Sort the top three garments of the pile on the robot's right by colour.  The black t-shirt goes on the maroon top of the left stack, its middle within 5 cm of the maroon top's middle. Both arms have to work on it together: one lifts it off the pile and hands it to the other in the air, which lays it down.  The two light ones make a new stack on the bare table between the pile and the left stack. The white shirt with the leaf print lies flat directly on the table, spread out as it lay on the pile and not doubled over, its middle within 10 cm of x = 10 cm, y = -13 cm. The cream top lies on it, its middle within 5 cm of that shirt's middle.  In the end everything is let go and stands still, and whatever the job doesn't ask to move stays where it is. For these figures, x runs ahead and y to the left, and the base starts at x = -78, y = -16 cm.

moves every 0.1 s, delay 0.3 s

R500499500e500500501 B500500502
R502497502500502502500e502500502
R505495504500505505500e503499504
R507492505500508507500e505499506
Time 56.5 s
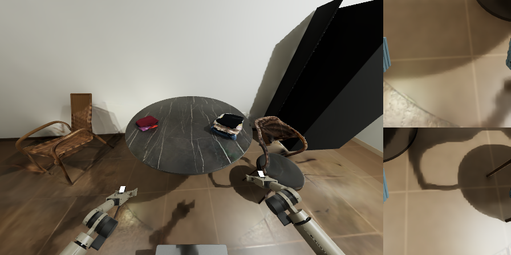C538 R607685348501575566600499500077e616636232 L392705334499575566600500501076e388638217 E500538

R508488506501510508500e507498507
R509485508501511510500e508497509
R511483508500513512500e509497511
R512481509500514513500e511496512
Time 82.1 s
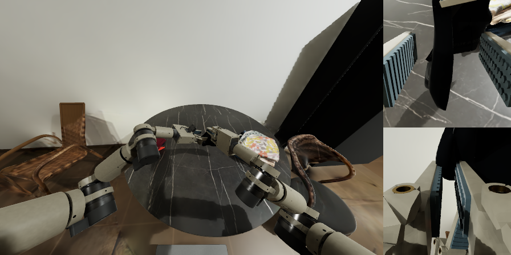C538 R519593362464530588494594466008e590615278 L513600358570551550551512415045e413598291 E500538

L502502502e496497503
L501502502
L502501501
L502501501
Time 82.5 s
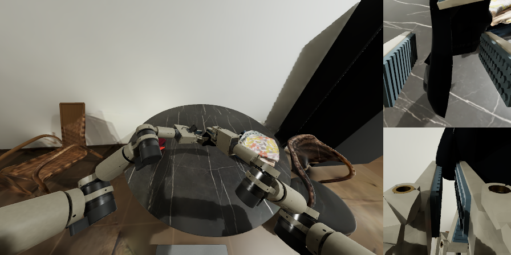C538 R519593362464530588494594466008e590615278 L515601359571551549551512415045e413597292 E500538

L501501501
L501501501
L502501501
L502501501
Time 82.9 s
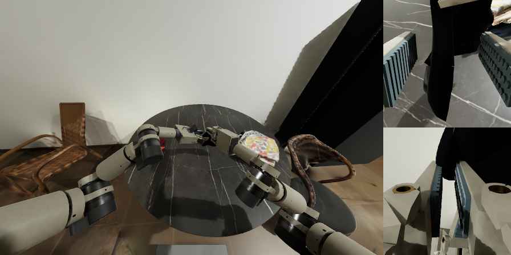C538 R519593362464530588494594466008e590615278 L515601360570551549551512415045e414597292 E500538

L502501501
L501501502
L501501502
L502501501
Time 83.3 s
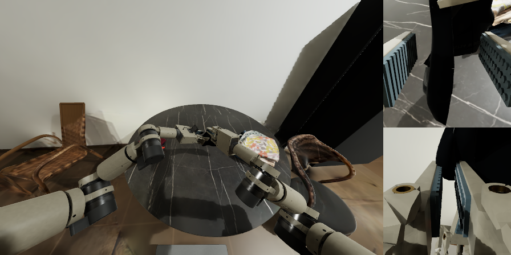C538 R519593362464530588494594466008e590615278 L516602360570551549551512415045e414597292 E500538

hold
L501501500500500500460
L500500500500500500460
L500500500500500500466
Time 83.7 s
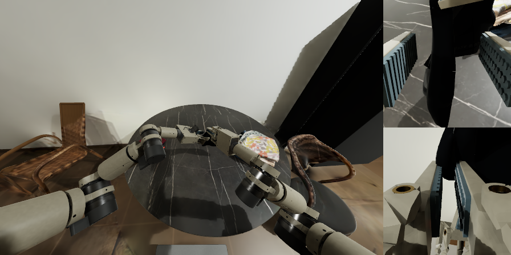C538 R519593362464530588494594466008e590615278 L516602361570551549551511415045e415596292 E500538

L500500500500500500486
L500500500500500500491
L500500500500500500491
L500500500500500500491
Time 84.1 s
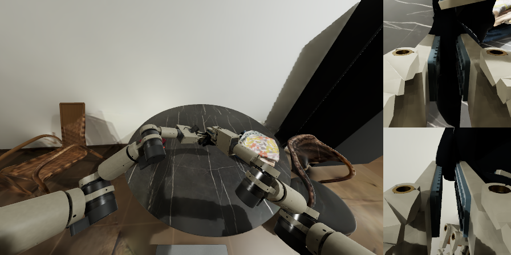C538 R519593362464530588494594466008e590615278 L517602361570551550551512415010e415596292 E500538

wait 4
R500500500500500500515
R500500500500500500515
R500500500500500500512
hold
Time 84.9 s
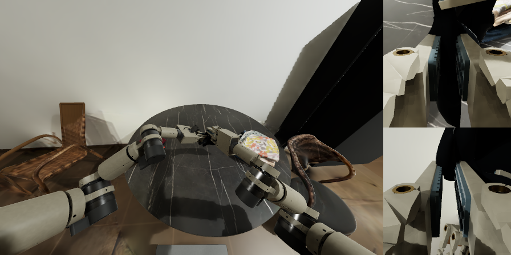C538 R519593362464530588494594466009e590615278 L517602361570551550551512415009e415596292 E500538

hold
hold
R501497495
R503494491
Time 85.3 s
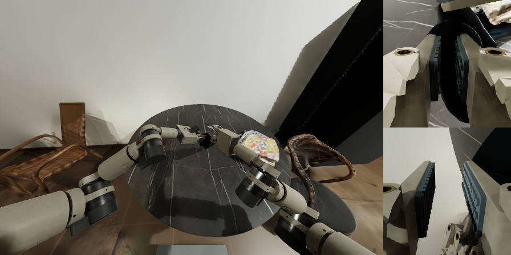C538 R519592362464530588494594466019e590615278 L517603361570551549551512415009e415596292 E500538

R503492490
R504492490e489502495
R504491490500500500540e488503495
R503492490499500500540
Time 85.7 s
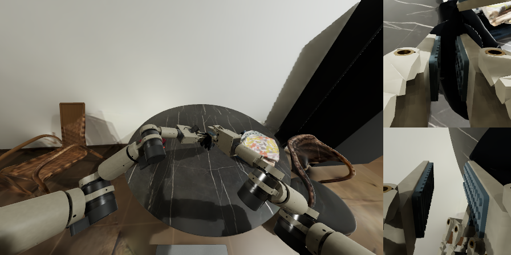C538 R520591359464530588494594466021e589615278 L517602361570551550551512415009e415596292 E500538

R503490490500500500540
R503490490500500500523
R503492492500500500511
R501495496
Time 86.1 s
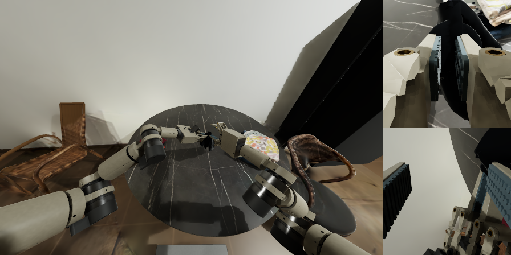C538 R522587355464531588494594465058e586616277 L517602361570551550551512415009e415596292 E500538

Re496502497
Re496502497
hold
L489503509502498502491e496503500
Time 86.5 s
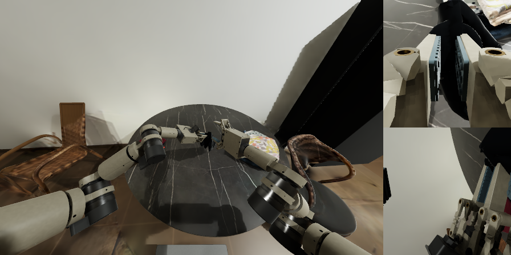C538 R523584352464530588494594465075e585615278 L517602361570551550551512415009e415596292 E500538

L458509532508494507491e484508501
L418514557515488515491e470513501
L381515570519483523491e459514501
L353509570519481528491e452514498
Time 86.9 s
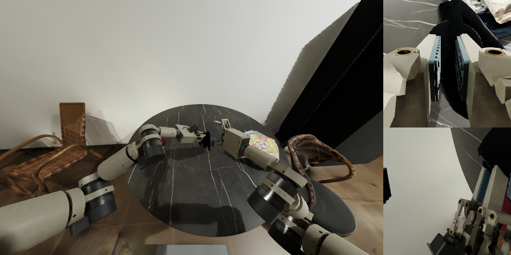C538 R523584352464530588494594465075e584615277 L512603365567551553553516417009e412597292 E500538

L337500559518479532491e449513495
L337489541516478533491e449510493
L353481522513480530491e454506491
L385479508509484524491e464504492
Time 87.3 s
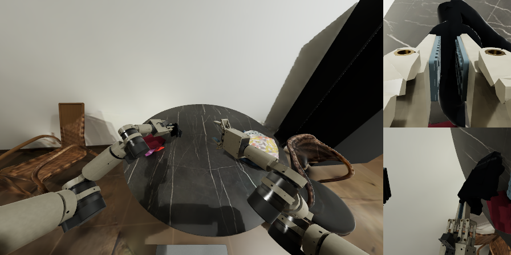C538 R523584352464530588494594465075e584615277 L466608390537552577559552438009e397603291 E500538

L432485501504490514491e479501495
L475494500501497505491e493500498
L496499500
hold
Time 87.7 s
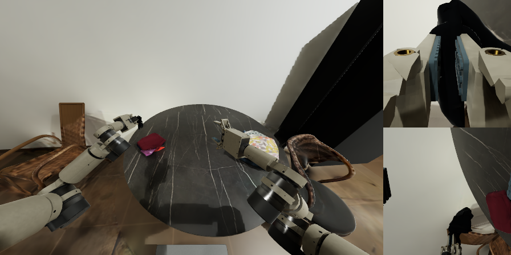C538 R523584352464530588494594465075e584615277 L401600401488540591541585467009e378606288 E500538

hold
hold
L506508496e504506497
L522528485500500502491e514521489
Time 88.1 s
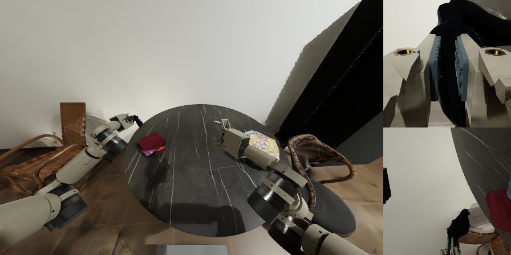C538 R523584352464530588494594465075e584615277 L397599401486540591539586468009e377606287 E500538

L539546472e524534479
L546550464e529538472
L542541463499500498491e527532472
L528525474e518521480
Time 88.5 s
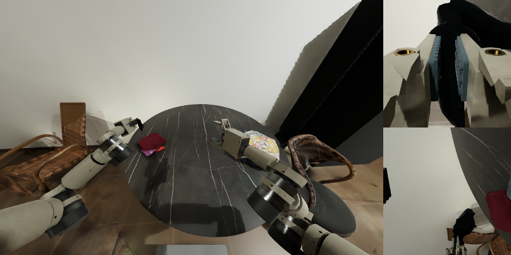C538 R523584352464530588494594465075e584615277 L404607396485539591538587469009e381612284 E500538

L511510490e507508491
L503502498
hold
hold
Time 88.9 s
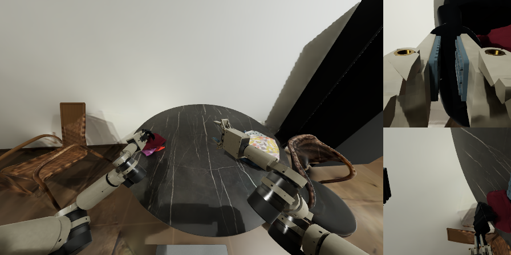C538 R523584352464530588494594465075e584615277 L418621384485540591539587468009e390623275 E500538

hold
L501506499
L503512497
L504514497500500499491
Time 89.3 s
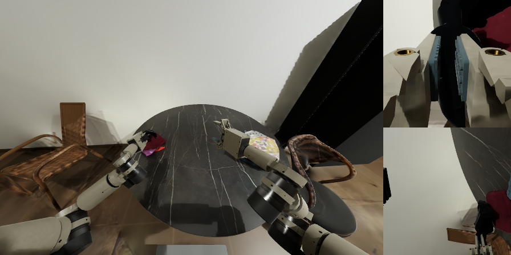C538 R523584352464530588494594465075e584615277 L418621384485540591539587468009e390623274 E500538

L504513497
L504513497499500499491
L504514497
L504514497499500499491
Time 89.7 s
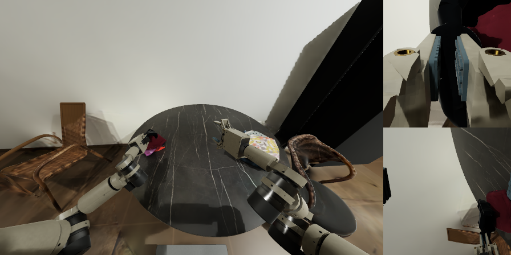C538 R523584352464530588494594465075e584615277 L419625383486540591540586469009e390625272 E500538

L504513497
L504513497499500499491
L504513497
L504513497499500499491
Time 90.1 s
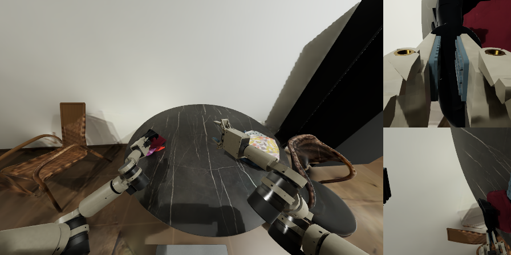C538 R523584352464530588494594465075e584615277 L421631382486541590541585467009e391627270 E500538

L504514497
L503513497500500498491
L504513496
L504514496499500499491e505505491
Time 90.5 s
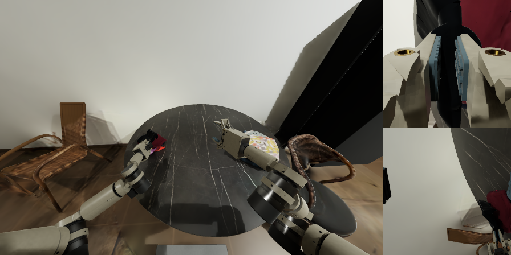C538 R523584352464530588494594465075e584615277 L423637381487542590542584466009e391628268 E500538

L504513497
L502508498499500500514
L500503499500500500514
L500500500500500500511
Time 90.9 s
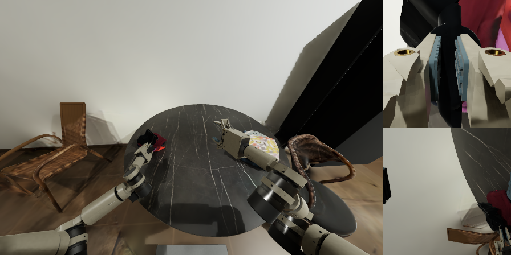C538 R523584352464530588494594465075e584615277 L424642379488543590544583466009e392630265 E500538

hold
hold
hold
hold
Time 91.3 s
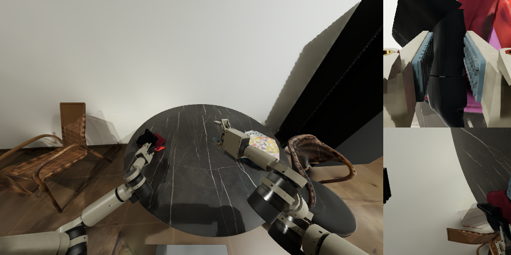C538 R523584352464530588494594465075e584615277 L425643379488543589544583466021e393631264 E500538

L501497495
L501495490
L502495488
L502494487
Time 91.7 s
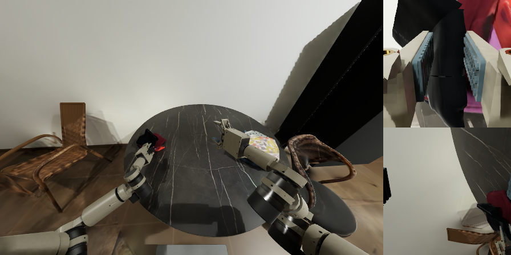C538 R523584352464530588494594465075e584615277 L425643379488543589544583466021e393631264 E500538

L502494487
L502495488
L502495488e508506489
L501497493e509505490
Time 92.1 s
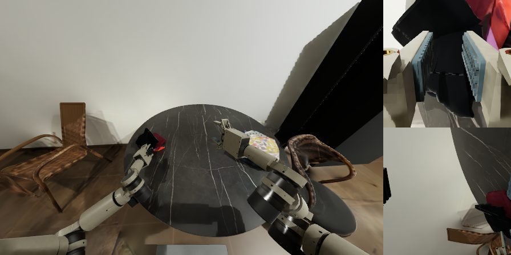C538 R523584352464530588494594465075e584615277 L425640373488543589544583466021e393632261 E500538

L501494496500500499540
L501488497500500500540
L501487497500500500540
L501487497500500500524
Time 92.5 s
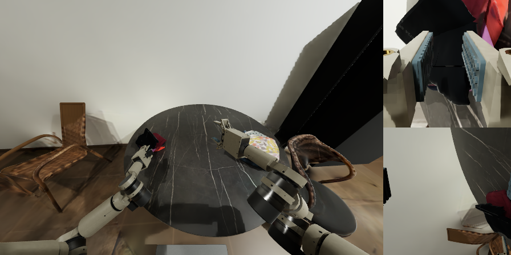C538 R523584352464530588494594465075e584615277 L426638370488543589544583466026e396634258 E500538

L500491498500500500511
L500491498e509501496
L501488496e512501496
L501487496
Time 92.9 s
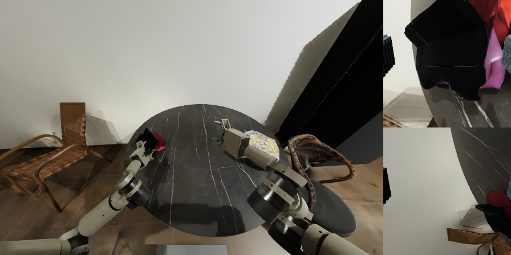C538 R523584352464530588494594465075e584615277 L426633368488543589544583466073e397633259 E500538

L501487497
L501492498
L501497499
hold
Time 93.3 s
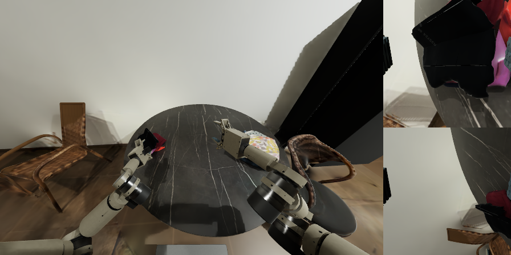C538 R523584352464530588494594465075e584615277 L426628367488543589544583466074e401633259 E500538

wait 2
L499501501499501501500e498500501
L499504504498504504500e494498505
L497507508496507509500e488496509
L495511511494509513500e485493514
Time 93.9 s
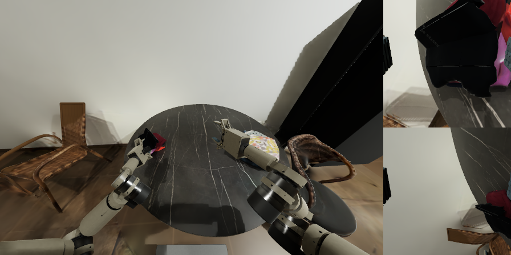C538 R523584352464530588494594465075e584615277 L426627366488544589543583465074e401632260 E500538

L492512513493511516500e480491517
L488513514492513518500e476488519
L484512515491515520500e474486520
L479511516490516521500e473482521
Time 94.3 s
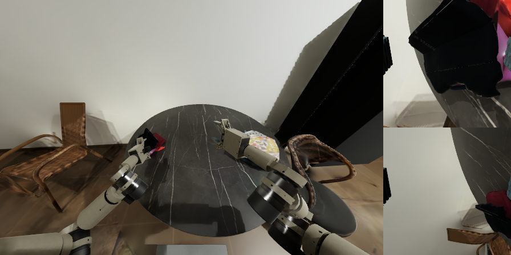C538 R523584352464530588494594465075e584615277 L425631370491549587525585454074e396630265 E500538

L475508515490516520500e471480521
L473505514491516519500e470477520
L471502512491516518500e470476518
L470498510491515516500e472475516
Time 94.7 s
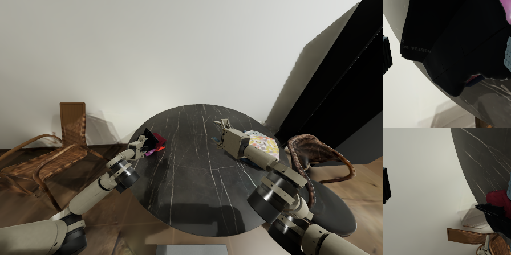C538 R523584352464530588494594465075e584615277 L418637376495560580487579440074e384624273 E500538

L471494509492514513500e475475514
L474493507493512511500e477477511
L477492505495511509500e480479508
L481491503496509507500e483483505
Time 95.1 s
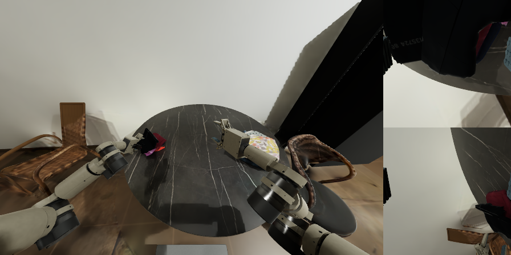C538 R523584352464530588494594465075e584615277 L406638380497570572453562438074e372614280 E500538

L486493502497506505500e488487504
L492495501499504502500e493492502
L497498500e497498500
hold
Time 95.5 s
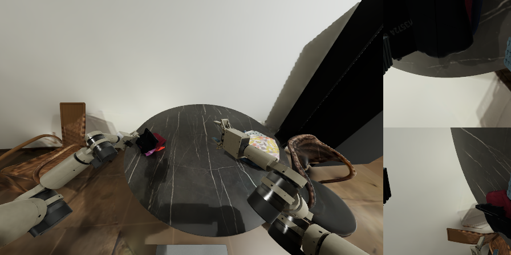C538 R523584352464530588494594465075e584615277 L397635382499575566436550442074e364606284 E500538

hold
hold
hold
L500505503500500500463
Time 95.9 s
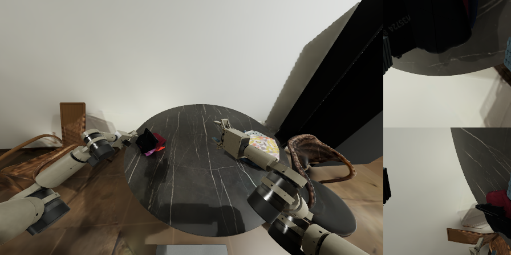C538 R523584352464530588494594465075e584615277 L396634382500575566434550443074e363604284 E500538

L501510506500500501463
L501512506499499501472
L501511506499500500490
L501507505
L501507504
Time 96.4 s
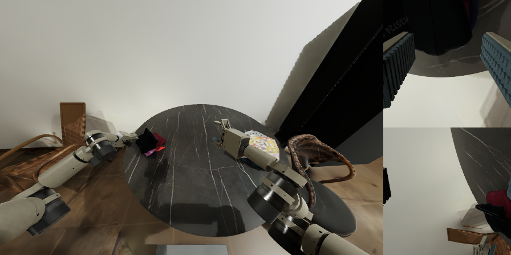C538 R523584352464530588494594465075e584615277 L396637384499575566434549443043e363605284 E500538

L501508504
L501507503
L501506503
L501506503
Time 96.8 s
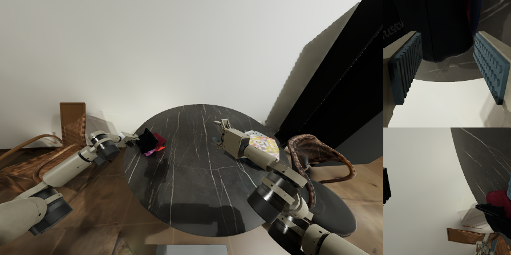C538 R523584352464530588494594465075e584615277 L396640386499576565434549443038e365605284 E500538

L500506503
L500505503
L501504502
L501504502
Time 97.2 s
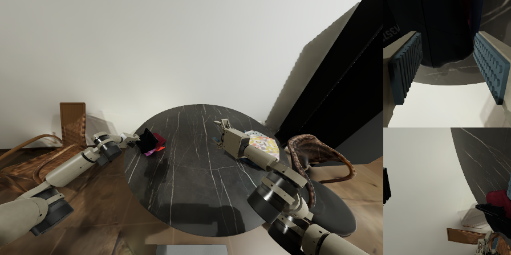C538 R523584352464530588494594465075e584615277 L397643387499576565434549443038e366606284 E500538

L500502501
L500502501
L500503501
L500503501
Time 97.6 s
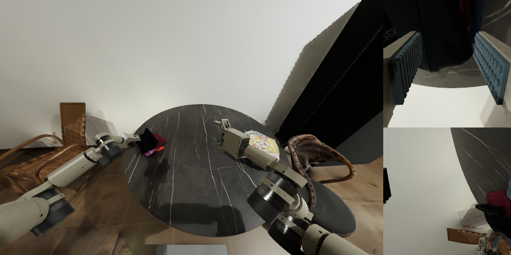C538 R523584352464530588494594465075e584615277 L397645388499576565434549443038e366606284 E500538

L500503501
L500502501
L500502501
L500502501
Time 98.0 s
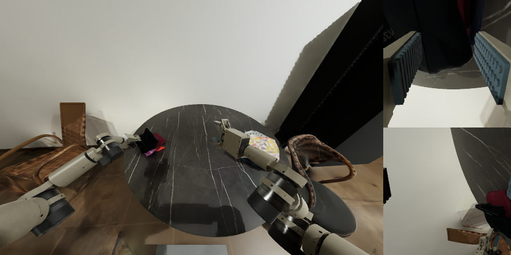C538 R523584352464530588494594465075e584615277 L397646389499576565434549443038e366606284 E500538

L500502501
L500502501
L500503501
L500502501
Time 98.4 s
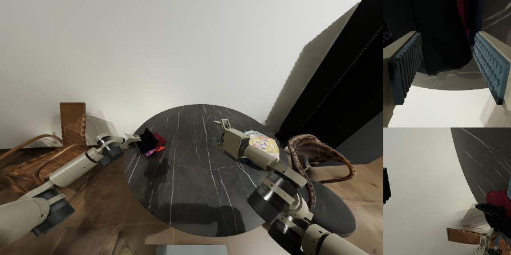C538 R523584352464530588494594465075e584615277 L397646389499576565434549443038e367606284 E500538

L500501500500499500462
L500502500500499500462
L501503500500500500474
L501503500500500500492
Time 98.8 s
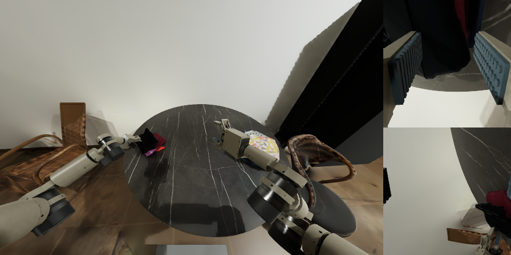C538 R523584352464530588494594465075e584615277 L397647390499576565434549443032e367607284 E500538

L500502500500500500492
L500500500500500500492
hold
hold
